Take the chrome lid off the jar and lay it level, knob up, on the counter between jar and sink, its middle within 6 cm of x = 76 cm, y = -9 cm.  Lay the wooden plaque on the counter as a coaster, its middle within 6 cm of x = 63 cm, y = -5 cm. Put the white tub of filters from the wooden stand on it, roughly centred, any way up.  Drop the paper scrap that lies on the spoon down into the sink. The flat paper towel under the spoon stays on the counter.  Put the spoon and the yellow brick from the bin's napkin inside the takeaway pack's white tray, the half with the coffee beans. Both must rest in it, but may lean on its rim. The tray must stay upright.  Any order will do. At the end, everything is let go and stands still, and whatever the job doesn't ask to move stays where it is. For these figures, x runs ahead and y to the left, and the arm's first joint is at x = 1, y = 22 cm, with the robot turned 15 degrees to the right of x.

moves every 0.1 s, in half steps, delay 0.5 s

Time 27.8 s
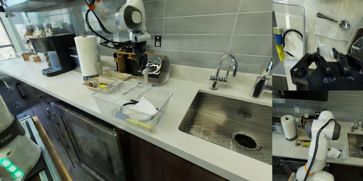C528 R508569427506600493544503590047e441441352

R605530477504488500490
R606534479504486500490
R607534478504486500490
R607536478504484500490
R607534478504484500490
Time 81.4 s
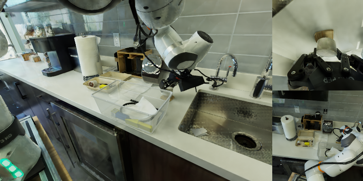C528 R539590421475584548411499454065e483475319

hold
hold
hold
R499506498
R499514498
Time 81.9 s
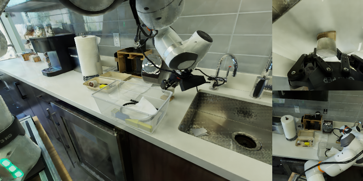C528 R541591422477585547411500455065e483476320

R499514498
R500514500
R500508500502498499522
R501502502502498499522
R501500502502498499522
R500498500502498499516
R508458480501498497507
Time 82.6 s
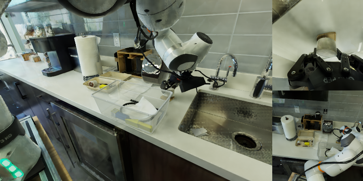C528 R541593421476585547410500456065e483476320

R516418461
R501388462498490483493
R476370465496484470493
R441382480492476462488
R418402492489476456493
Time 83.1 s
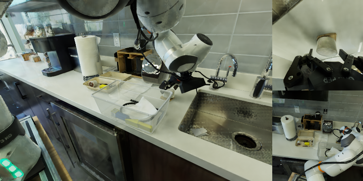C528 R541593421477585547410500456088e483476319

R407422497487476453488
R406434496487476451493
R411440497488478450490
R418442501490480449495
R422444514497482450493
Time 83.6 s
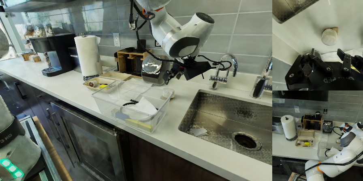C528 R544576421487587548414514451076e478465317

R427448523502486450500
R436458532507490452495
R443464538510492453500
R458476519506496468500
R466478521509498473500
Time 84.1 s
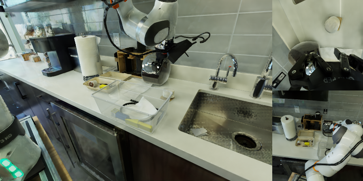C528 R532563429508588547430538439061e466449322

R477478521511500477500
R481480521513500478500
R482488509508500485500
R483490506508502489500
R487492502506502490500
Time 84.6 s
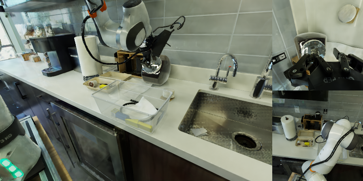C528 R521557440527579555450560438056e456442333

R491494500506504490500
R491498500504502491500
R491502500503502492500
R493504499504502494500
R495506498504502494500
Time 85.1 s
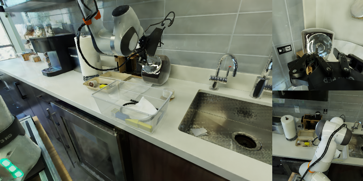C528 R518554447535570562460571442056e452442342

R495508498504502494500
R498512492
R501512488
R502512486
R504510482
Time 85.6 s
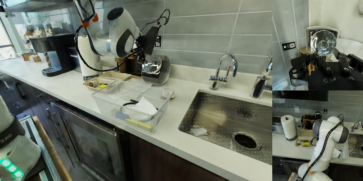C528 R516551451538565565465576445056e449443346

R504510482
R503510483
R502510486
R499508489
R497504495
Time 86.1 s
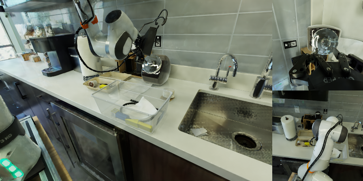C528 R515551453539563567467577446056e449443348

hold
hold
hold
hold
R512510514
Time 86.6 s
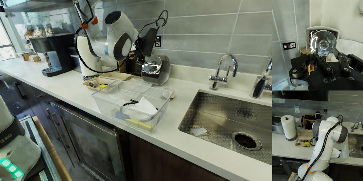C528 R516553451541564566466577446056e449444348

R521520528
R522522531
R526528538500498500500
R527530540
R528530538
R526526534
R521520528
R520516526
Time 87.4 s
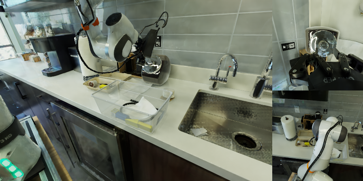C528 R517554452541564565466577446056e450445350

R519516524
R518516522
R516518523
R516518523
R514514520
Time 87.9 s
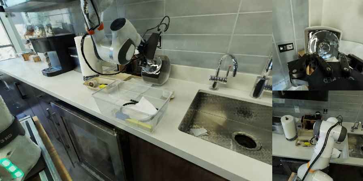C528 R520558456540563566467577446056e453450353

R513510516
R511508513
R509506509
R508506507
R504506504
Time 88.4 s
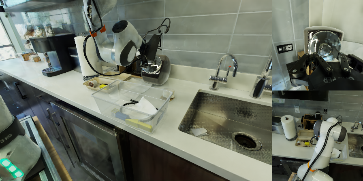C528 R521560459541563566467578446056e455452355

R504504503
hold
hold
hold
hold
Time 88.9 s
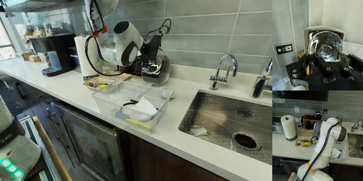C528 R522561460540563566467577446056e455453356

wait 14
R497498499500500500460
R497498499500500500460
R497498499500500500460
R497498499500500500460
R499492498495500503462
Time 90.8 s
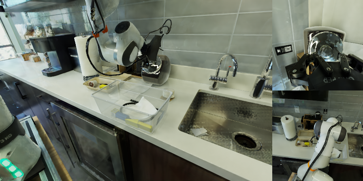C528 R523561461540564566467577446056e456454356

R498490496489500505462
R497488495485500510462
R496486496481500512490
R495484494479500513490
R495484494479500515490
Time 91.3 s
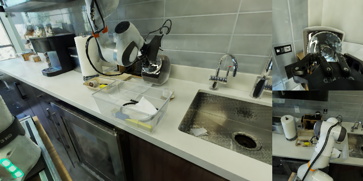C528 R522562460540564565466577445038e455453356

R493484495480502514490
R492482493480502514490
R484472481485504514490
R477462471487504513490
R480468474493504508490
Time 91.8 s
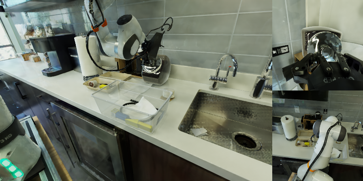C528 R522561460536572559464570438038e453450354

R484474477496504506490
R488486481498504505490
R491494487500504504490
R493496490500504504490
R494494492502504504490
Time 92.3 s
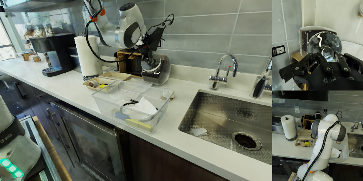C528 R521557458531580551460560430038e449445351

R495492494
R497492495
R498494496
hold
hold
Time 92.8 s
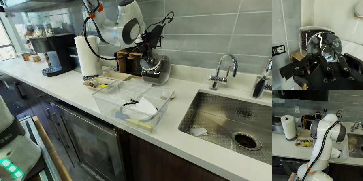C528 R520556456531581549459558430038e447443349

hold
hold
hold
hold
hold
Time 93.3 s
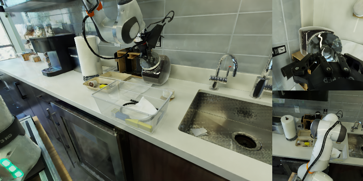C528 R519554455531581550458558430038e447442348

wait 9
R503488479496500502490
R504474455492498506490
R530480443485498510490
R554488437479496511490
R574500443474494511490
R581510457475494513490
R586520471476494514490
R589530480477494516490
R592544488477492516490
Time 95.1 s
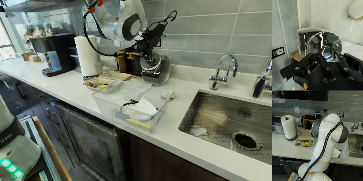C528 R521554450527585546455553428038e448441345

R597554492478492513490
R599564497477494512490
R599572502476494510490
R597578512478494509490
R595582520479494508490
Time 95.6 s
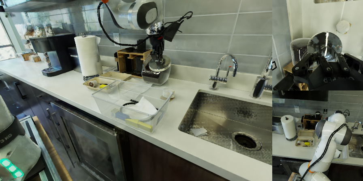C528 R533555439518594530451535420038e453443342

R590588524479494506490
R589592525480496505490
R583598528481496503490
R579600528483496502490
R564604526487496500490
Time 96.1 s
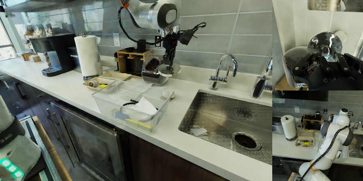C528 R547564436507598517450518415038e463456347

R555602524491496496490
R544584521493496495490
R534572514495494494490
R526558512496494493490
R522550509496494493490
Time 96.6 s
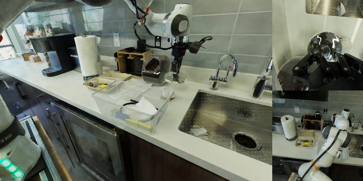C528 R557578438500600506449505414038e472477356

R520544504496496491490
R517538503496496491490
R516532501496496491490
R513528500496496491490e494534510
R513528498496496491490
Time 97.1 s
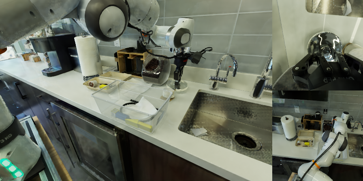C528 R560591441498600505449503414038e474495361

R512530496496496491490
R510532497496496491490
R513528498497496490490
R513524500497496490490
R513520500497496490490
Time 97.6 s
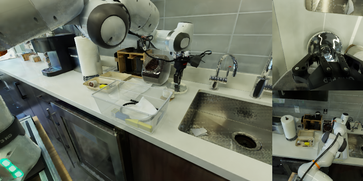C528 R560595441498600505449503414038e473500362

R513518500498496492490
R513518500498496492490
R513518500498496492490
R512516501498496492490
R508512503499498494490
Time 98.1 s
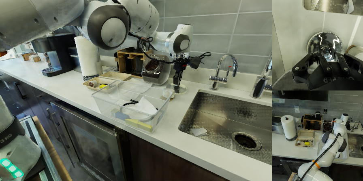C528 R560597440498600504449502414038e474501362

R505506502
hold
hold
R502496499
hold
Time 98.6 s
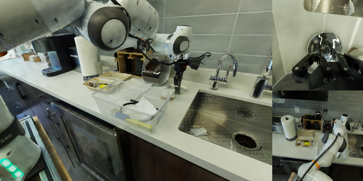C528 R561599440500600503450503413038e473501362

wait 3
R500496500500500500528
R500498500500500500528
R497496499500500500528
R497496499498500501520
R496464496498500501512
R493430495
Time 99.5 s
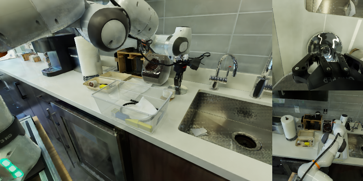C528 R562600441502600503451504413038e473502363

R479404481
R463390467
R446390451496500506500
R435394441496502506500
R439428450499502507500
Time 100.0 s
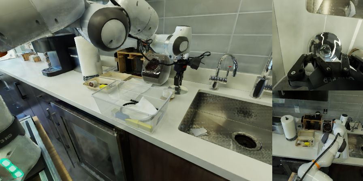C528 R562599441502600503451504413066e473502363

R445460462499502507500
R454488476501502506500
R462506487501502506500
R470510493503502505500
R476506496503502505500
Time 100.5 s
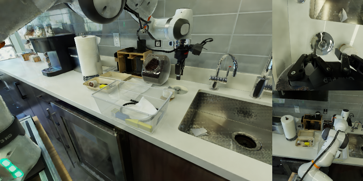C528 R562579438504600503452505412066e472484359

R480502496
R485498496
R490496498
R496498500
hold
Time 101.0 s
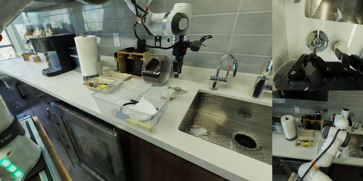C528 R557576434503600502452503412066e471475356

R502502504
R502504504
R504504503
R504504503
R504504503
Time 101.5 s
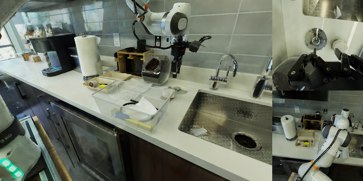C528 R555575434501600503451503413066e470472355

R504504503
R504504503
R504504503
R504502503
R504502503
R504502503
R504502503
R504500503
R504500503
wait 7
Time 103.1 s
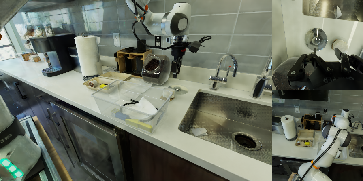C528 R555576434501600503451503413066e471473355

hold
hold
hold
hold
hold
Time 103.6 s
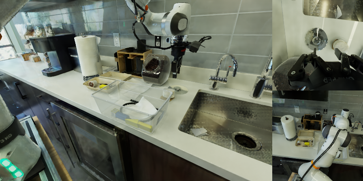C528 R555576434501600503451503413066e471473355

hold
hold
hold
hold
hold
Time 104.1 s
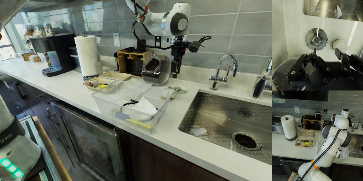C528 R555576434501600503451503413066e471473355

done
